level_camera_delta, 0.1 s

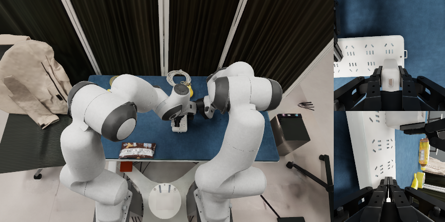R 106 1072 639, -84 53 10, -53 -85 6, 1. L 65 1045 531, -1 100 2, -7 1 -100, 27. Camera 1118, 1 87 50, 100 -1 0

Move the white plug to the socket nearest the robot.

R504530498499499495499 L500531500498500498474
